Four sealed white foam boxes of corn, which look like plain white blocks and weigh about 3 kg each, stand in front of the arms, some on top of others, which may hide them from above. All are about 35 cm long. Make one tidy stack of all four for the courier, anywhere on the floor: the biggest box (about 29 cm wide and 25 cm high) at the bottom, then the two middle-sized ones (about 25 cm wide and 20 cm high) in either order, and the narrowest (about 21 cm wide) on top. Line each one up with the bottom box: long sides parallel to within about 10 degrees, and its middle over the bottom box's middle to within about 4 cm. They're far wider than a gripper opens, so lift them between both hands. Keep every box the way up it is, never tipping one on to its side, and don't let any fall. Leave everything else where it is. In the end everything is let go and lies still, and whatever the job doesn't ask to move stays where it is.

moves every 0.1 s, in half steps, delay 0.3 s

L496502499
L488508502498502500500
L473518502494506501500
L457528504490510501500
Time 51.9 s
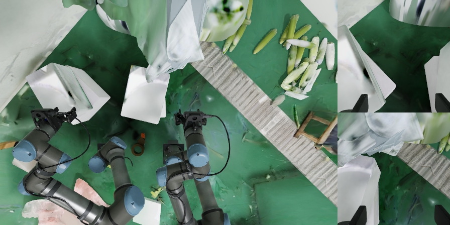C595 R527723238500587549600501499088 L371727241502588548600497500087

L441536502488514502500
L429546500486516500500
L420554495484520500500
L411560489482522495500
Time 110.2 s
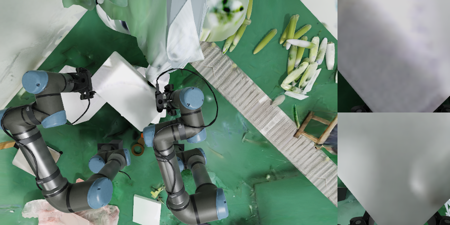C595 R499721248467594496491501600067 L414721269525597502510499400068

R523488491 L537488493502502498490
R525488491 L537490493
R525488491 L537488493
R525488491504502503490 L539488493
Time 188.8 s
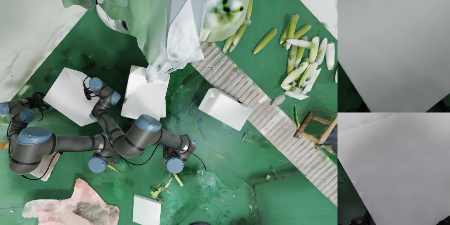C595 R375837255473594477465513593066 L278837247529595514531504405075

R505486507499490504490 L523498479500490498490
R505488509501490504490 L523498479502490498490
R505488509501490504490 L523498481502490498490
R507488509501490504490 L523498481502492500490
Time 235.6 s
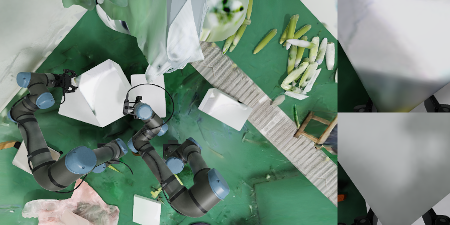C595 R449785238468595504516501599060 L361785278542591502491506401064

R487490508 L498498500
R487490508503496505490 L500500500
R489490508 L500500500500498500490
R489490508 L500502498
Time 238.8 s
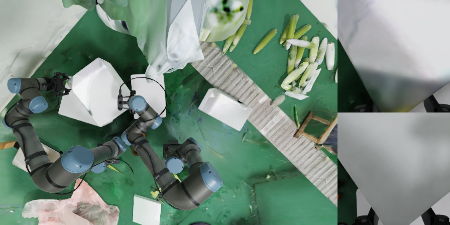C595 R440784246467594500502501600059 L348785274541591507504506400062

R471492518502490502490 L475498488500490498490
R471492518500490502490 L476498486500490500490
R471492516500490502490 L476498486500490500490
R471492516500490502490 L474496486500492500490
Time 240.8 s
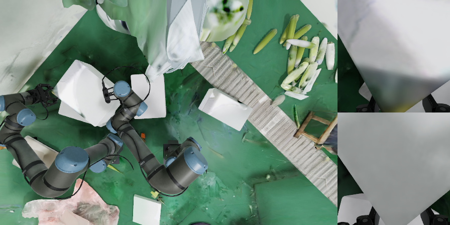C595 R423784257468594491477501597056 L325784260538591518530506405059

R481492505 L493496491
R483492504502496502490 L493496493
R483492504 L495496495500498500490
R481492503502494502490 L495498493500496500490
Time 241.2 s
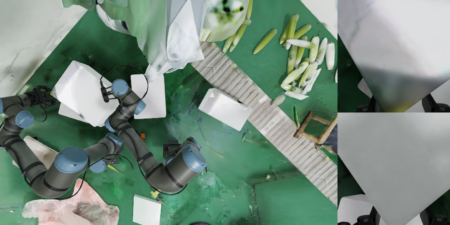C595 R421784257468594490474501597055 L323784258537591519533506406058

R483492504 L495498493
R483492504 L495498493
R484492502 L497496495
R486492502500496502490 L497496495502498498490
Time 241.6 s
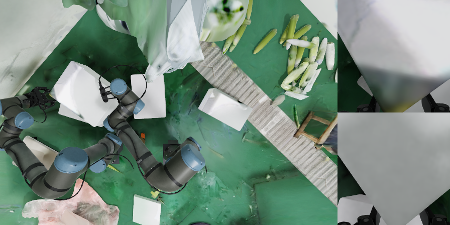C595 R419783258468594490472501596055 L322784257537591519535506406058

R486492502 L499498496
R486492502 L498498498
R486494502 L498498500500498500490
R486492502 L498496498
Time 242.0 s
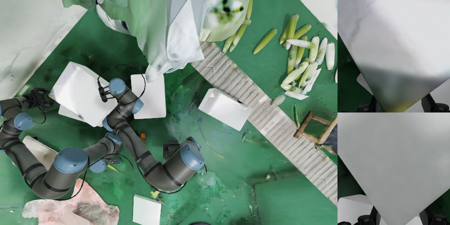C595 R418783258469594489470501596054 L320784255537591520536506407057

R486492502501498504490 L498496498
R486492500 L498498498
R488492500
R488494500500496502490 L500498498500498498490
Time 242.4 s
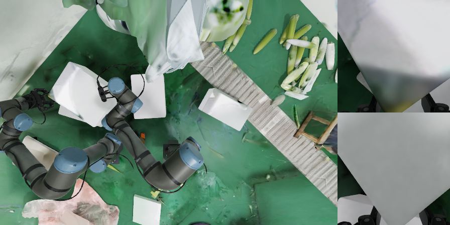C595 R418783259469594489470501595054 L320784255536591520537506407057

R486494500 L500498498
R486492500 L499498496
R486492500
R486492502 L500498498
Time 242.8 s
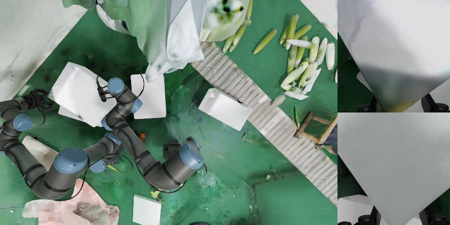C595 R417783259469594488469501595053 L319784254536591520537505407057

R488492502 L500498498502498500490
R486492502501498504490
R488492500
R488492500 L504498503
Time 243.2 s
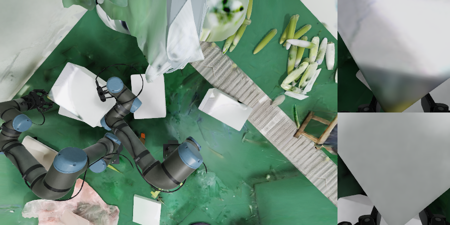C595 R416783259469594488469502595053 L318784254536591520538506408056

R488492500 L504498503
R488492500 L504498503
R488492500 L504498503
R488492500 L504498503
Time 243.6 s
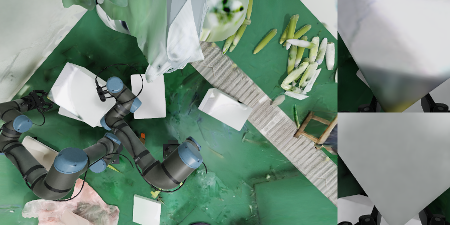C595 R416783259469594488468501595053 L318783253536591521538506408056

R490492501 L504498503
R490492501 L504498503
R488492500 L504498503
R488492500 L504498503
R490492501 L504498503
R490492501 L504498503
R490492501 L504498503
R488492500 L502498500
R486492500499496504490 L500498498500498498490
R482492501 L497498493
R480492501502494502490 L495498491500496498490
R475492503502494502490 L492498489500494498490
R475492505502492502490 L490498486500494498490
R471492504499492504490 L486498482500492498490
R469492502499492504490 L485498480500492500490
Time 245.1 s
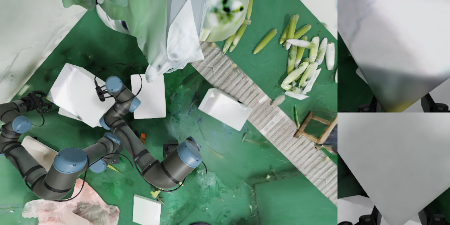C595 R415783259469594488467501594052 L317783252536591521540506409056

R467492501500492502490 L483496477502492500490
R467492503502490502490 L483496479502492500490
R467492501502490502490 L483496477502492498490
R467492503501490504490 L483498479500492498490
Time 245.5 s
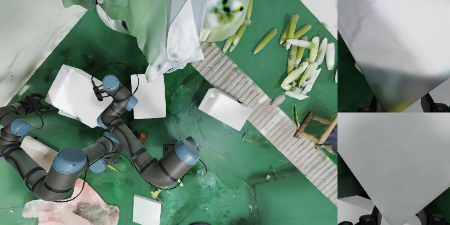C595 R411783260470594486462502592052 L313783248534591523545506411056

R467492501499490504490 L483498477500492498490
R467492501499490504490 L483498477500492500490
R468492499500492502490 L483498475500492500490
R467494501500492502490 L483496477500492500490
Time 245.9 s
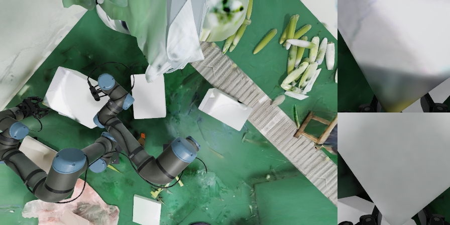C595 R407783260470594485457501590051 L310783243534591525549506413055

R467494501500492502490 L483498477500492500490
R467494501500490502490 L483498475500492500490
R468492499502490502490 L483498475502492500490
R465494501502490502490 L483498475502492498490
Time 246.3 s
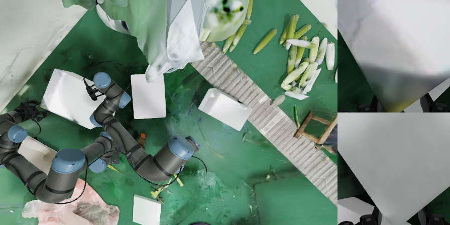C595 R402783261471594483452501588051 L306783239532591527554506416055

R468494499502492502490 L483498477502492498490
R468496499500492502490 L485500478500492500490
R478496499500494502490 L490500486
R478498501499494504490 L492500487500496500490
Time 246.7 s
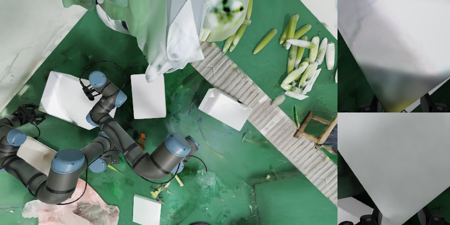C595 R398782261472594482448501585050 L303783234531591529558506419054

R478496499499494504490 L490500486500496498490
R474498498499494504490 L490502484500494498490
R478500499 L492506489
R480504499500496502490 L493508489502496500490
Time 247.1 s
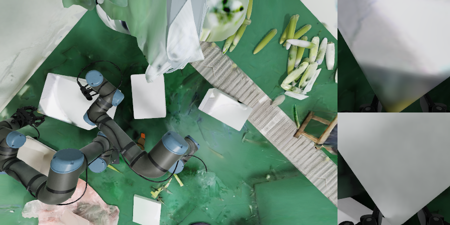C595 R395783261473594480445501584050 L301783231530591529561506421053

R480502499 L493508491
R482502499500494502490 L495508493502496500490
R486502498 L498508498
R488504498 L500510500
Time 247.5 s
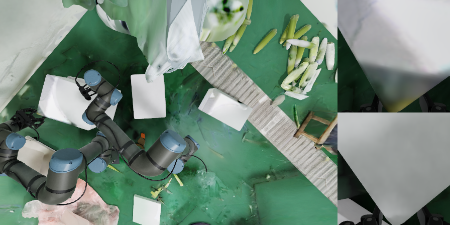C595 R393784261473594480443502582049 L299784228529591530563506422052

R490504499 L502510502
R490506499 L502510502
R490504497 L502508502
R492504497 L502508502
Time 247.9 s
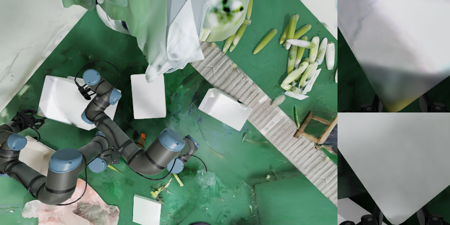C595 R392786261473594479442502581048 L298786228528591531563506423052

R490502499 L501508504
R492502499 L502508502
R492502499 L502506502
R492500499 L502506502
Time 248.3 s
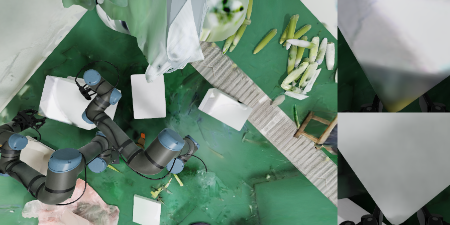C595 R392787261474594479442502581048 L298787227528591531563506423052

R492500499 L502506502
R492498499 L502504502
R492500499 L502504502
R492500499 L501504504
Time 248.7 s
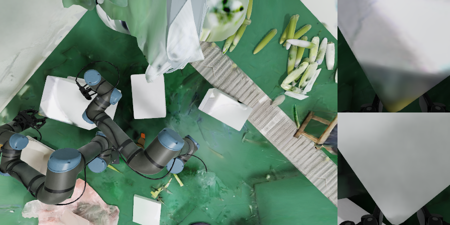C595 R392788261474594479442502581048 L298789227528591531563506423052

R492502499 L501506504
R492500499 L502506502
R492500499 L502506502
R492500499 L502506502
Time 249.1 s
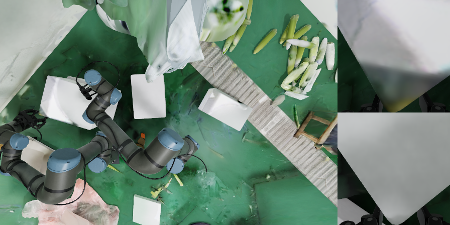C595 R392789261474594479442502581048 L298789228528591531563506423052

R492502499 L502506502
R492500499 L502504502
R492498497 L502502502
R492496499
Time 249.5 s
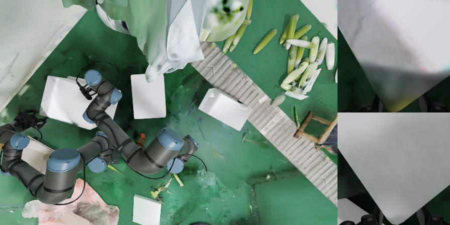C595 R392790261474594479442502581048 L298790227528591531563506423052

R492496499
R492494499
R492494499
R492494499
R492494499
R492494499
R492494499
R492494499
R492494499
R492494499
R492494499
R492494499 L502498502
R492492499 L502498502
R492492499502500502539 L502498502500500498536
R492492499502500502539 L502498502500500500536
R494492499502500502539 L500498502500500500536
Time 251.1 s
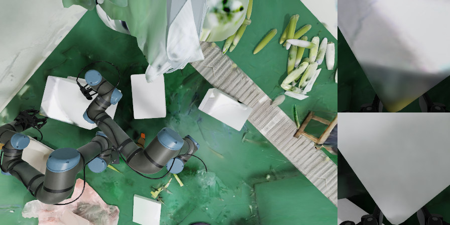C595 R392790261474594479442502581048 L298790227528591531563506423052

R502498500500500500527 L496500499500500500526
R506498503500500500513 L494500499500500500515
R508498503 L492500497
R508496503 L492496497
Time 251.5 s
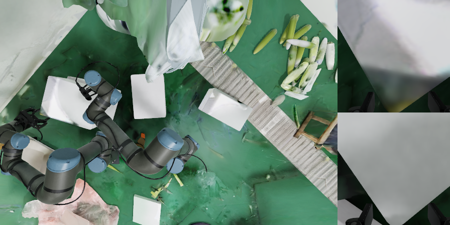C595 R391789261473594480442501581087 L299790228528591531563506423084

R506494503 L492494497
R502488500 L498488500
R496482499 L502484500
R492474497 L506476501
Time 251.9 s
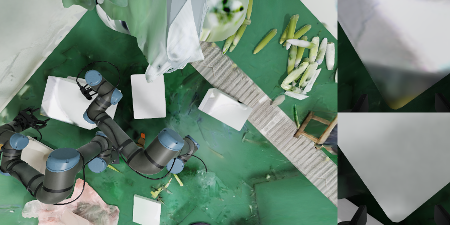C595 R392789261473594480442501581087 L297789227528591531563506423087

R488472496 L510470503
R492478497 L508476503
R492478497 L508476503
R492476497 L508474503
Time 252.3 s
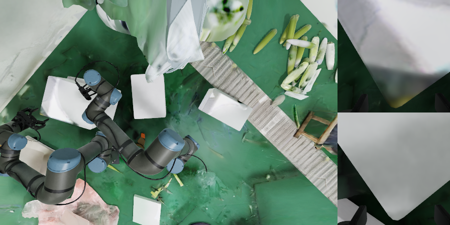C595 R391785261473594480442501581087 L298786228529591531563506423087

R490476497 L508472503
R490476497 L508474503
R490474497 L508472503
R492478497 L506478503
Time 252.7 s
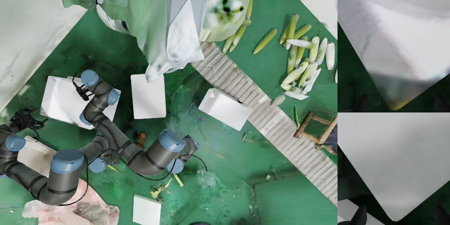C595 R390781261473594479442501581087 L300781228529591531563506423087

R496490499 L502488502
hold
hold
hold
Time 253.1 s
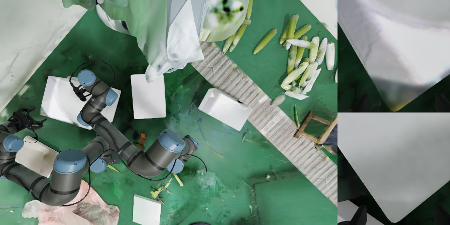C595 R389778260473594479442501581087 L301778228529591531563506423087

hold
R504504501500502502500
R516514502500506502500
R536532505497514504500
R558548506497522504500
R576562505497528506500
R593570497497532508500
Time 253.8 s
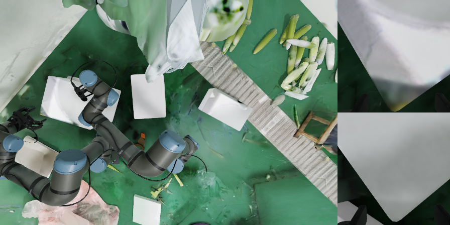C595 R391780260471594480445500583087 L301778229528591531563506423087

R609576489495536509500
R622580479494538511500
R630580466494540511500
R636576453494542511500
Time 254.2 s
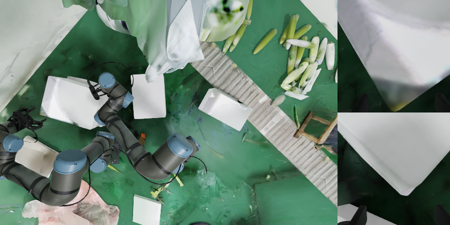C595 R407793260463592485462500593087 L301778229528591531563506423087

R636570441492542511500
R633562430492538511500
R624554423492536511500
R612544421495532509500
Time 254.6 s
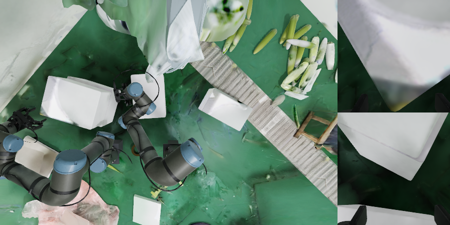C595 R432807252454588492487502599087 L301778229528591531563506423087

R598536425495530509500
R580526433497524508500
R558518448497518506500
R535510467497510504500
